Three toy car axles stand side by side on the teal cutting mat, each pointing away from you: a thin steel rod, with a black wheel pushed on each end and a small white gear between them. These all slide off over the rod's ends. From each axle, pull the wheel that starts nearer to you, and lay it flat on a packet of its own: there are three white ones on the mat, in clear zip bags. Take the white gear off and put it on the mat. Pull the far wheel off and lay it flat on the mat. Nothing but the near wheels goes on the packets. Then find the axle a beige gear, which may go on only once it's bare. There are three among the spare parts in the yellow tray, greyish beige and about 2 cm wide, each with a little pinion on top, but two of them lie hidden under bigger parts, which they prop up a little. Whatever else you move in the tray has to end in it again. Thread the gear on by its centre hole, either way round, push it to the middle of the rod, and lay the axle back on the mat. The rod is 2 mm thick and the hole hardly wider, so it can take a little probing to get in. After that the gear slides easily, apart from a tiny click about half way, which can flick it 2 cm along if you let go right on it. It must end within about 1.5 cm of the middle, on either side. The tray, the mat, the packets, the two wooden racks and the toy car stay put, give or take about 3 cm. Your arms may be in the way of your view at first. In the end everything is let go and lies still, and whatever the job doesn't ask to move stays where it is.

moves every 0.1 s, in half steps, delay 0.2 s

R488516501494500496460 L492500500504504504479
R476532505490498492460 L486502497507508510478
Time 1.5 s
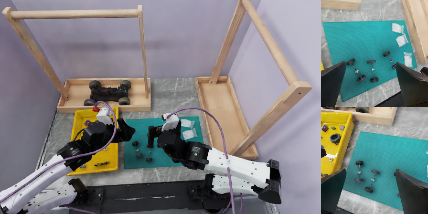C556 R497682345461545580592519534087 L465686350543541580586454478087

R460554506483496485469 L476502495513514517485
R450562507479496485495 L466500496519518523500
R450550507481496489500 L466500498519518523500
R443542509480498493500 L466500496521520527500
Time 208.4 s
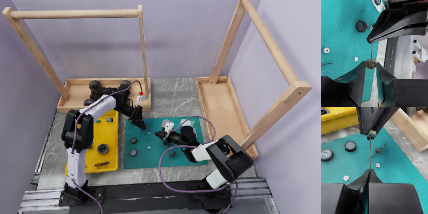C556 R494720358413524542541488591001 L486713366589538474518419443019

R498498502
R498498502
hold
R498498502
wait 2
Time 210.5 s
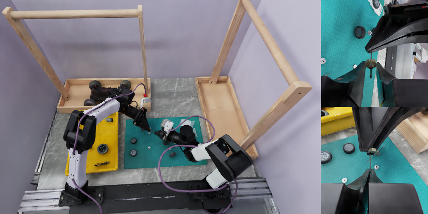C556 R493719359413524543541487590001 L492715364589536472515419443019

L511512487
L515510485
R498496500 L515510485
R498494500 L517510485
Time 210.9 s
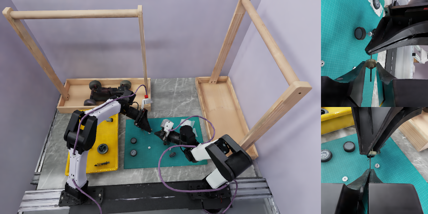C556 R494720359413525543541488590001 L493717363589536473516418444019

R498496500 L513508487
R498496500 L511508489
L508508490
L504506492
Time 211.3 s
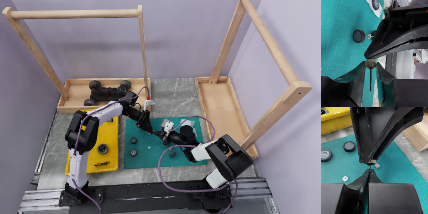C556 R494720359413525543541488590001 L496718362589535472514418444019

L500504494
L498504492
L496504492
L498502494500498504514
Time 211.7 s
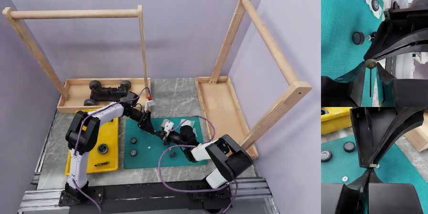C556 R494720359413524543541488590001 L497718362589535472514418444019

L498502496500500504512
L498502496500500502510
hold
hold
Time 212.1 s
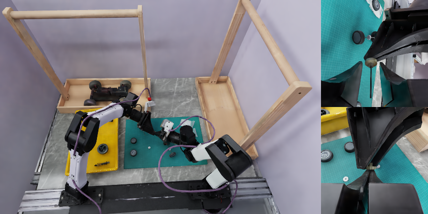C556 R494720359413524542541488591001 L497719361589536472515419444030

hold
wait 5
L490494503
L480488509
L461476518
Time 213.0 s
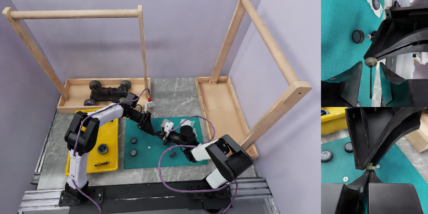C556 R494720359413524542541488591001 L497719360589536472516418445030

L446464531
L436454541506500496500
L432454537
R499506488496504496499 L439462515510496501535
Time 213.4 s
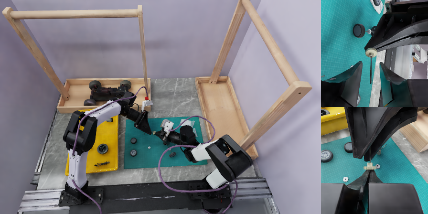C556 R494720359413524542541488591001 L490715364589538474517419444030

R497510478491506490499 L446468497518492505535
R496522456479512479499 L461476482528484507525
R501542440468518468499 L473472481542480510500
R506564430460524460499 L484474493550476511500
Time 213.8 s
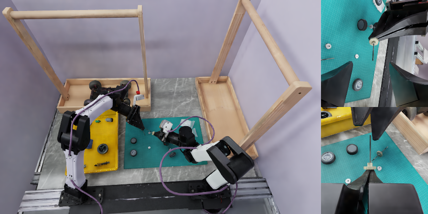C556 R492718357413524542540487591001 L482710364589540478520422441064

R512578430454528454499 L490480507551474513500
R517584437452532450499 L493490514549472513500
R519574441455536448499 L495494512549472515500
R523570449460534452499 L493490512549470515500
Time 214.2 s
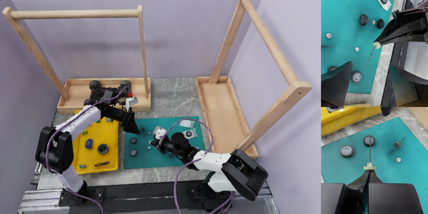C556 R488722343420544541543495590001 L477704357587549498531440426065

R526568455464532456499 L493484514551470513500
R531570472474528465499 L491480516551468513500
R527570483479524471499 L491482516549468513500
R522564493485518477499 L489482515549466513500
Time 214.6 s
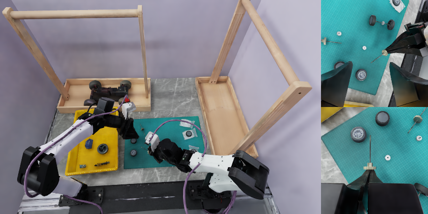C556 R488728335432561540551500586001 L475703353583553516542458419065

R516554499491512484499 L489480517549466513500
R512540503495508490499 L487478517550464511500
R510536503498506494499 L485476519550464511500
R508530502498504496499 L485476519548464508500
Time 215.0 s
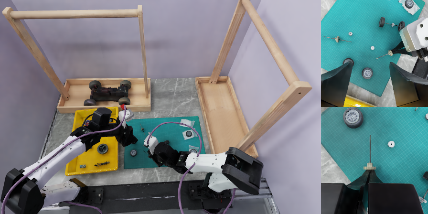C556 R490736333441570540556501583001 L473700348576552539553484417065

R510530503498504494499 L485476521544466508500
R512530501498504492499 L487476525538468506500
R514528501498504492499 L490480532528474503500
R514526499498504492499 L492482532526476503500
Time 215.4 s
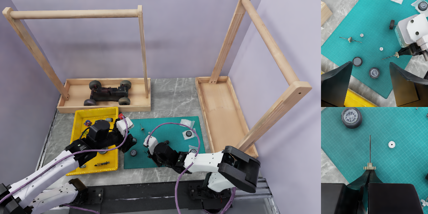C556 R489737333440569540557501582001 L472698345570547554561501420065

R514526499498502492499 L493482526526478503500
R516526499498502492499 L495482518528480503500
R516528499496502492499 L495476514530480502500
R516524499498502492499 L495476522526480499500
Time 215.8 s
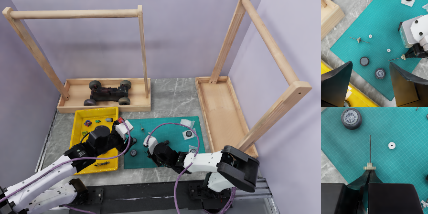C556 R489737333440569541557501582001 L470697345564543564566512426065

R510514501 L497482526518484499500
R506504502 L498486530512486499500
R504504502 L503488526510490497500
R504502500 L507488522508492496500
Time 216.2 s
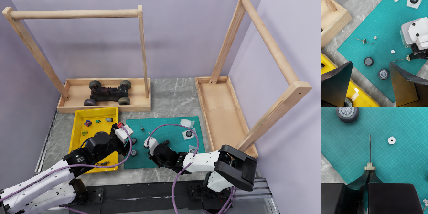C556 R491740333443571541558500582001 L469695344560539569569518430065

R504502500 L507490522508492496500
R504504500 L507490518506494496500
R504504500498500498525 L505490514506496496500
R502502500498500498525 L504490506
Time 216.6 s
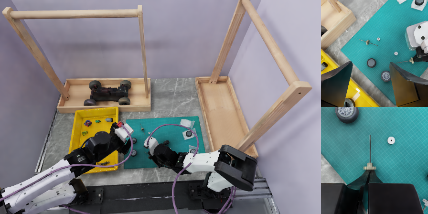C556 R491740333443571541558500582001 L469695347558538572571520433065

R502502500498500498521 L504492504
R502504498 L502500500
R502502498 L500504498
R502502498 L500506496
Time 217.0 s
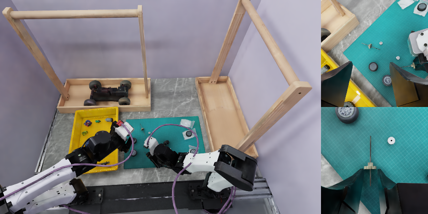C556 R491740333442571541558500582025 L470693348558535574572520434065

L500506496
L500506498
R502502498 L500504498
L500504498
L500504498
R502502496 L500504498
R500502498 L500504498
L500504498
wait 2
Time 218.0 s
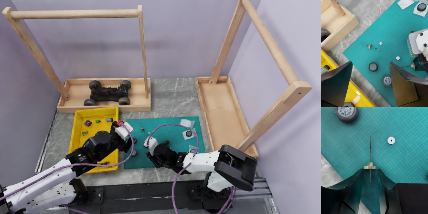C556 R491740333443571541558500582025 L470694348558535574572520434065

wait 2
R506494492
R515488489
R525466481
R531444478
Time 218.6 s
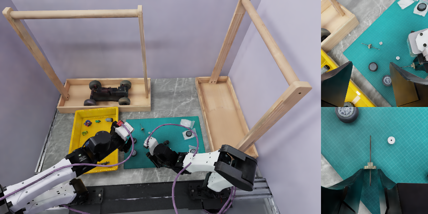C556 R491740333444572540558499582025 L470694348558535574572520434065

R527416487502504504500
R520398499502508506500
R523416525496522502519
R532436548492534498519
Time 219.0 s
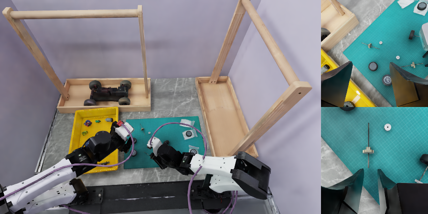C556 R498733329446575539558499582025 L470694348558535574572520434065

R543470564486544491513
R549490569487548489500
R541496566488544491500
R531492560492540496500
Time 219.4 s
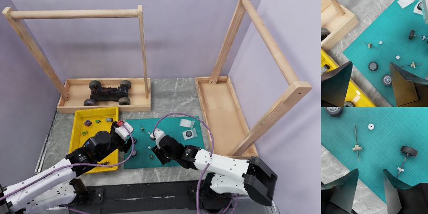C556 R504727336458581541571500571044 L470694348558535574572520434065

R521486555496534500500
R504478544502524504500
R500478540504520506500
R498478538506518506500
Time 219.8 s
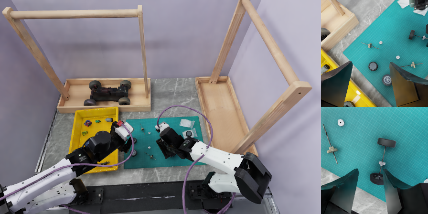C556 R510730342471587540581500558044 L470694348558535574572520434065

R498478542506518506500
R498478544508518506500
R496478542508516506500
R494478540508516506500
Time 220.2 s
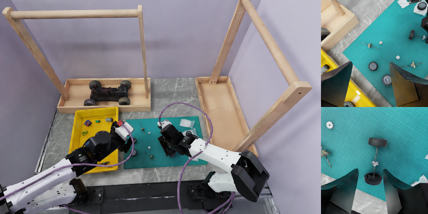C556 R513730345476589539585500553044 L470694348558535574572520434065

R494476542508516504500
R492476538510514506500
R490476534512512507500
R489476529514508509500
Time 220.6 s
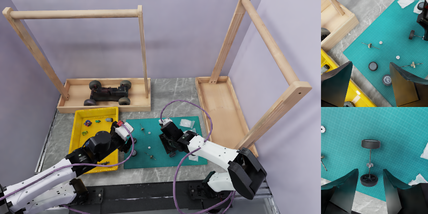C556 R514730347480590538587499549044 L470694348558535574572520434065

R487476527514508509500
R485476527514506509500
R485476527514506509500
R485476527512506509500
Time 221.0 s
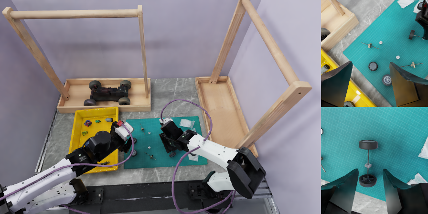C556 R514730347481590538588499547044 L470694348558535574572520434065

R483478523512504509500
R487484517508502506500
R494492510506500504500
R498498502
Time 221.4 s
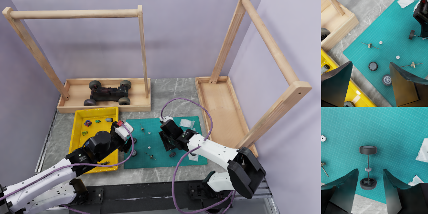C556 R513728350479588543589499545044 L470694348558535574572520434065

hold
hold
R502502496
R502502496
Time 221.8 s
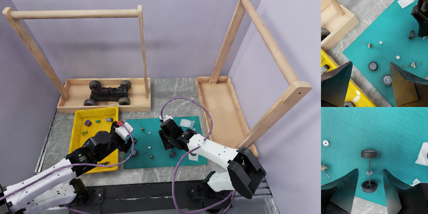C556 R512727351478587544589500545044 L470694348558535574572520434065

R502502496
R502502496
R502502496
R502504496
R504504496
R504504496
R504504496
R502506496
R502506496
R504506496
R504506496
R498514498498500498484
R492522500498502500484
